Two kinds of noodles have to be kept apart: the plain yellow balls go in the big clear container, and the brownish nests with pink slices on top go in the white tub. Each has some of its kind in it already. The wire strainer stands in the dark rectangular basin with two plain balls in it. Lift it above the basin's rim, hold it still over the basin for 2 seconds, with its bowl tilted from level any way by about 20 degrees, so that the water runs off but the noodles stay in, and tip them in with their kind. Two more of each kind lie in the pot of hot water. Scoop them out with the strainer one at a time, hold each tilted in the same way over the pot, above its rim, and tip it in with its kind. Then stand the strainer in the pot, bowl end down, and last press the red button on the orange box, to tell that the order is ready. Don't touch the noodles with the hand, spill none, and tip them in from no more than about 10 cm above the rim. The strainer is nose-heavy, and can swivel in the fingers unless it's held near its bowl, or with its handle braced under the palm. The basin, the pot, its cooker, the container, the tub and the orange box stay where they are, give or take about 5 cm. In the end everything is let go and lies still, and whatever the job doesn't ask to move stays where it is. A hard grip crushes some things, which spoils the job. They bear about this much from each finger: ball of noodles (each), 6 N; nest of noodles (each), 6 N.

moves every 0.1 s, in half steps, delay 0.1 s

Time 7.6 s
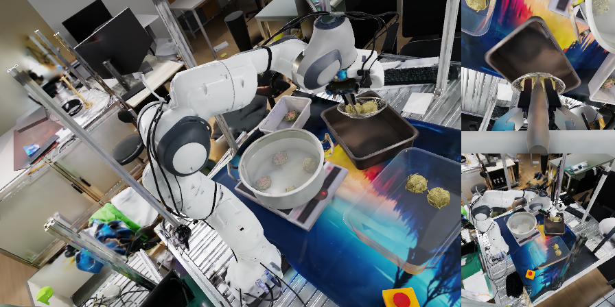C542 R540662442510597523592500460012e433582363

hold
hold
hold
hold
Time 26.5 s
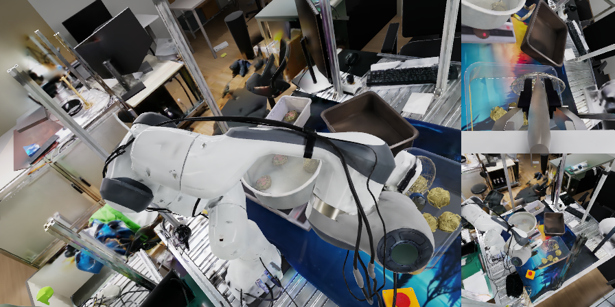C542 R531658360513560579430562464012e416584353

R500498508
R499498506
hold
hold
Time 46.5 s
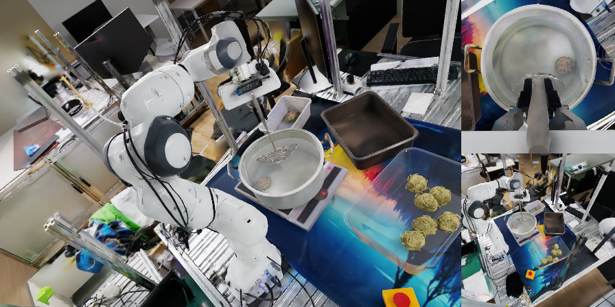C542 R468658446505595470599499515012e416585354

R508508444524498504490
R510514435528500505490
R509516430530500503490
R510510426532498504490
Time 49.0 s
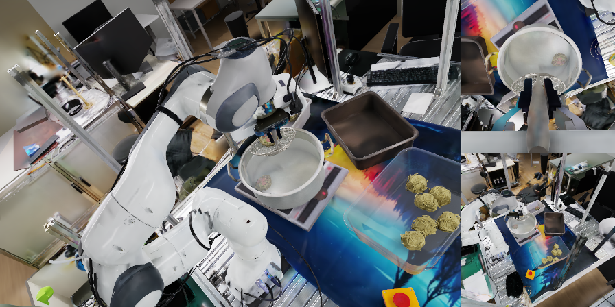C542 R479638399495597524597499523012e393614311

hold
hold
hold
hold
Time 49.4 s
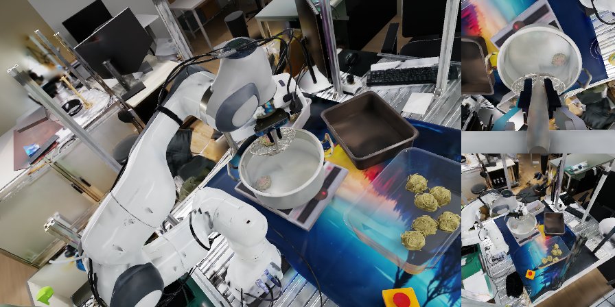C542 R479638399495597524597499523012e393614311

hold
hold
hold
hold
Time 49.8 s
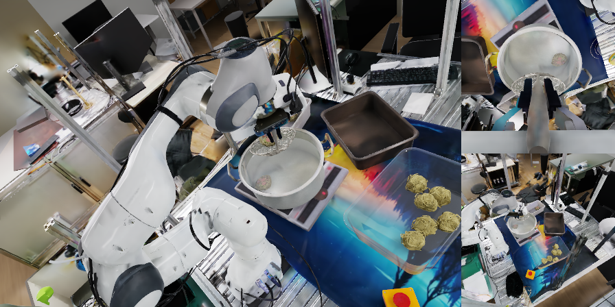C542 R479638399495597524597499523012e393614311

hold
hold
hold
hold
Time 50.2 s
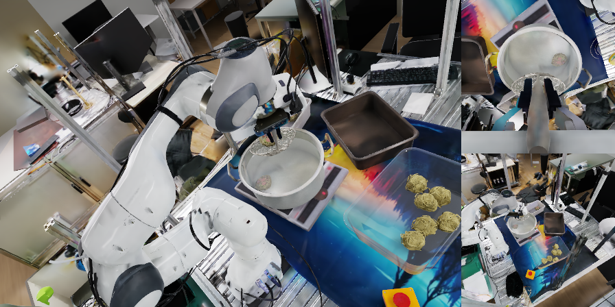C542 R479638399495597524597499523012e393614311

hold
hold
hold
hold
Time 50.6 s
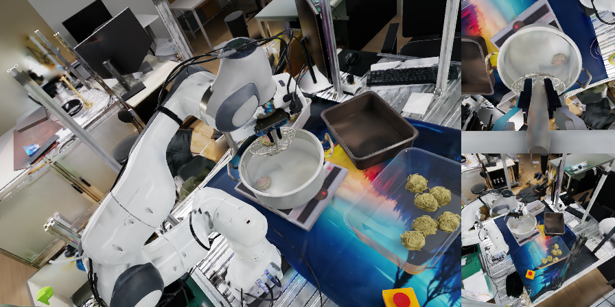C542 R479638399495597524597499523012e393613311

hold
hold
R509500515502496500490
R515502531502494499490
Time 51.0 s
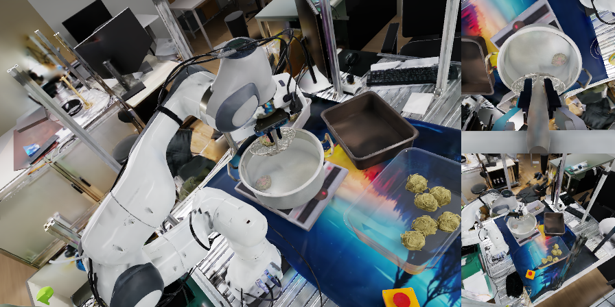C542 R479638399495597525597499524012e395612312

R535506567503488495490
R547506590502482492490
R556508607504480493490
R558506607504480493490
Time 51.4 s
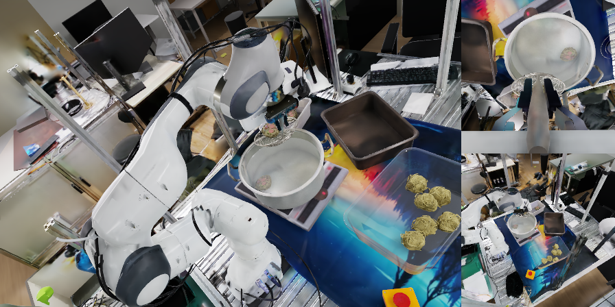C542 R488639416497596526593494535012e405603317

R558506605506480491490
R556506605506480491490
R555508609506480493490
R557506609506480493490
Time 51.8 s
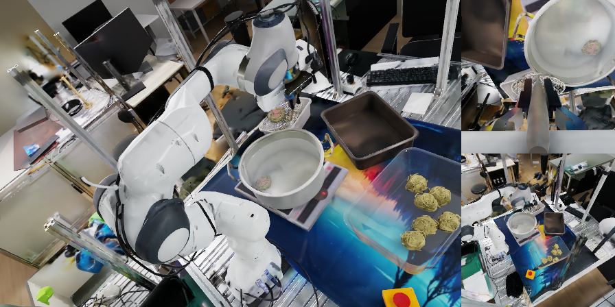C542 R500641438499595530587486548012e420591329

R556506607506480493490
R556506607506480491490
R547526601504482491490
R540540597505482489490
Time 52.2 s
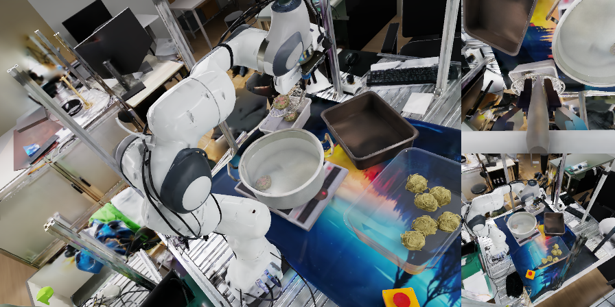C542 R512644460500594534578479559012e433584346

R528566585503484486490
R521578580502486482490
R495570567500488477490
R475550558499492473490
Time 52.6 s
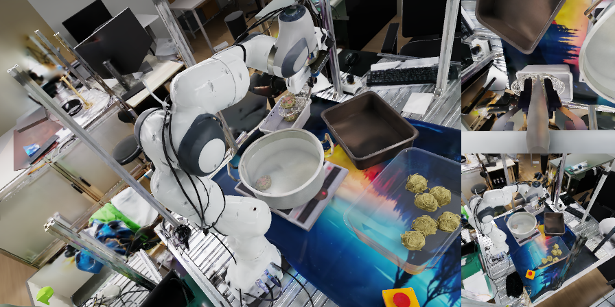C542 R517659477508593535567469567012e437582359

R438510534497496464490
R417488518495498455490
R397480507496500451490
R399484508495502453490
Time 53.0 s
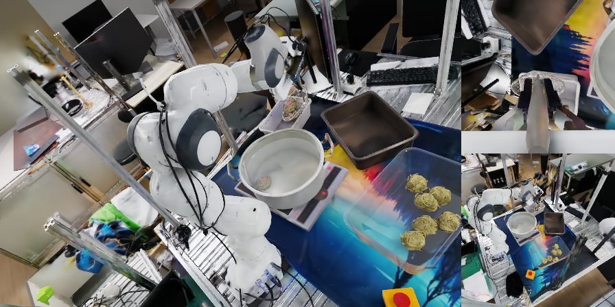C542 R501659483533588533554454570012e432582359

R409494510494502457490
R413494511494502459490
R416496508496502460490
R416498506498502460490
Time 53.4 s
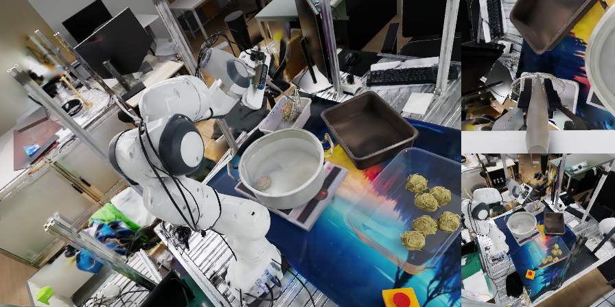C542 R482658485557577529539443572012e423583356

R419504509497502462490
R423504510497502464490
R446502509497502472490
R465502508499500481490
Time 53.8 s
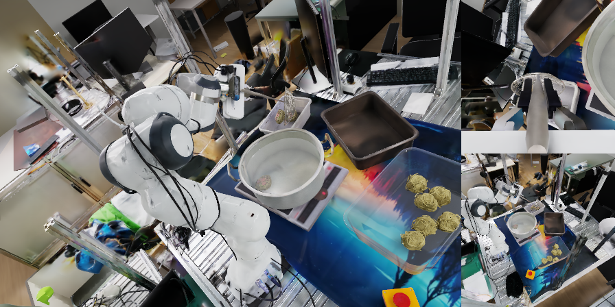C542 R466660487574562527526438574012e418583357

R493500502500500492490
hold
R502496499
hold
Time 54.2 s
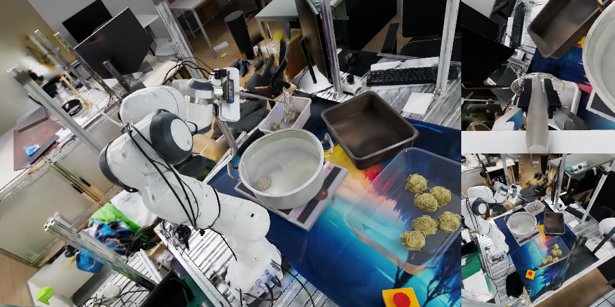C542 R465660488575560526524437574012e418583359

hold
hold
hold
hold
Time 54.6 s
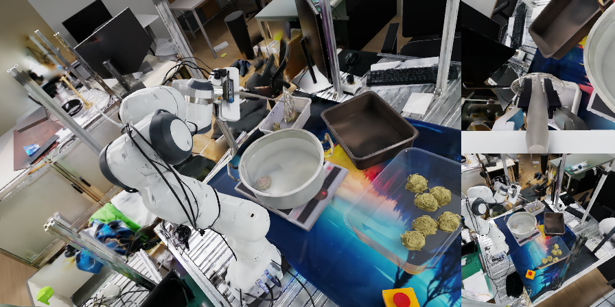C542 R465660488576559527523437574012e418584358

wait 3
R504486499498500501490
R509470498497498505490
R518432492493496511490
R524408487492494515490
R531394475490488516490
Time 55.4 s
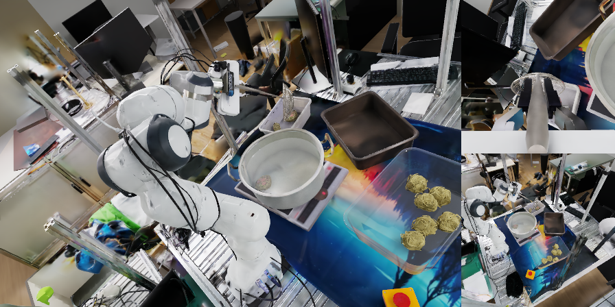C542 R469648486572564527525440576012e417584352

R534396463489484518490
R536404449487480517490
R535406443485476517490
R532436430483474518490
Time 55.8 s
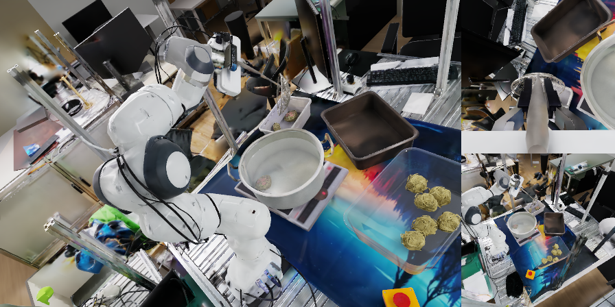C542 R476627477561574530520450584012e418587340

R533460420481474520490
R527484410477476519490
R520494414475474516490
R512500419474474514490
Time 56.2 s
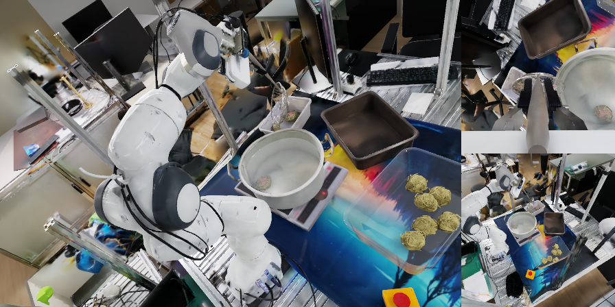C542 R482621459546585526509466594012e422590328

R512500420474474514490
R503514433472476512490
R497530448473476510490
R494562474474478506490
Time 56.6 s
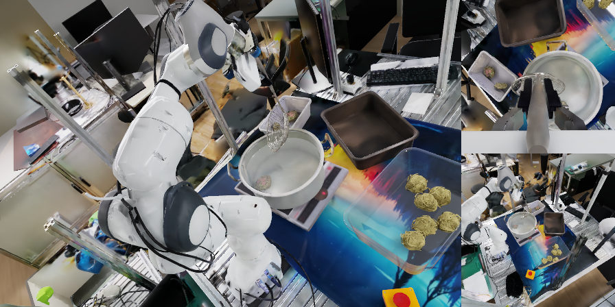C542 R484624444536592515494486599012e425593322

R494584490476478504490
R495572503484484500490
R496548507490490499490
R497516505496494499490
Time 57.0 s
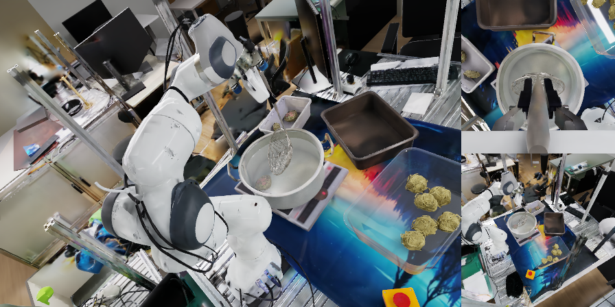C542 R483638442534594507483499598012e427593322

R498504501
R501498502
hold
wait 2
R500512502
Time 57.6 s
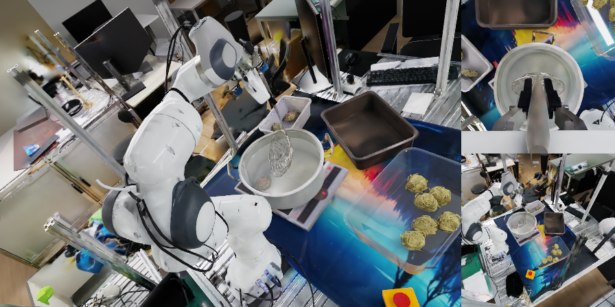C542 R483639442534594507481500598012e427593323

R500522502
R500546502
R500560502
R500564500
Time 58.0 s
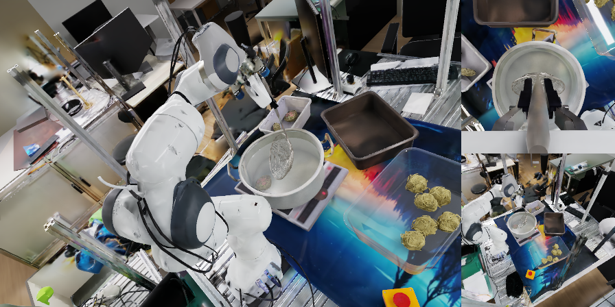C542 R482646443533594506481500598012e427593323

R500558500502500500490
R498540500
R496532499
R490518498
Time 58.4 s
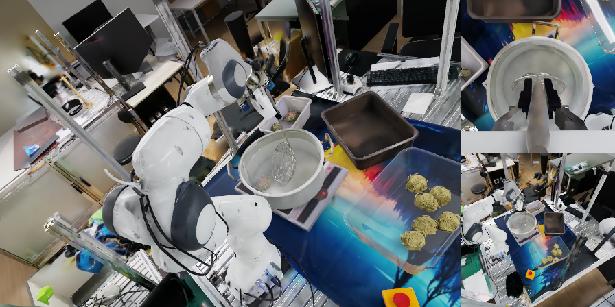C542 R482656443533594507481500598012e427593322

R484512496
R479504495
R473502493
R467500492
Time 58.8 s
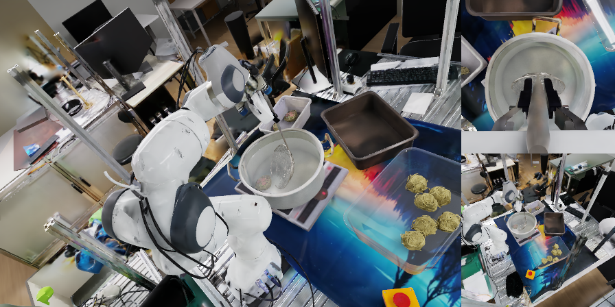C542 R478658442533594507481499598012e427594321

R461500492
R459500492
R457502489
R451504490
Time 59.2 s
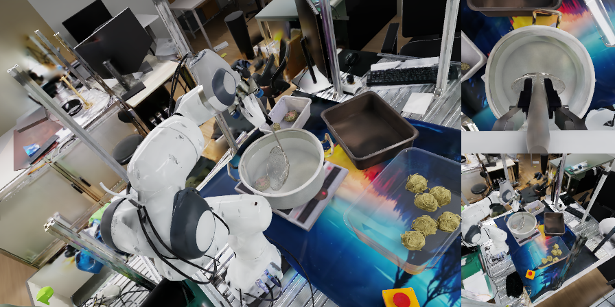C542 R473657441536593508481499598012e426596318

R443506488499502506490
R443508490498502508490
R500500500500500500490
R500500500500500500490
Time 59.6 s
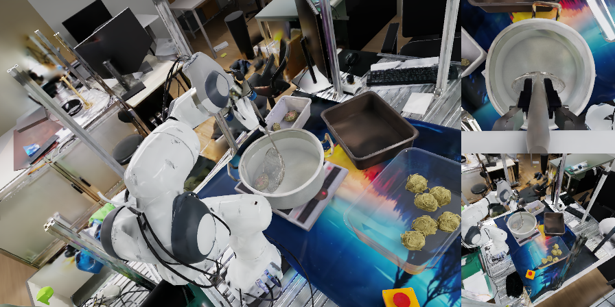C542 R465657440534594507481500598012e426597316

R536494505
R526498504
R503500503
hold
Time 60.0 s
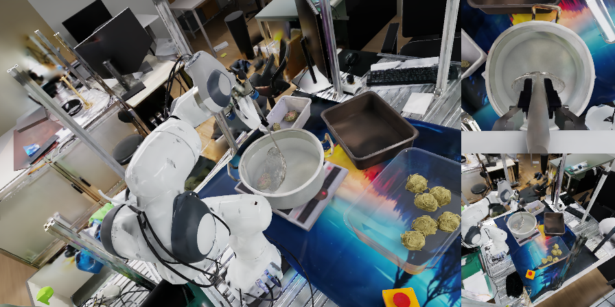C542 R470656440535593507481499598012e426596317

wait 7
R498500500
R496498499
R488498497500500502490
R483498496499500504490
R473500493
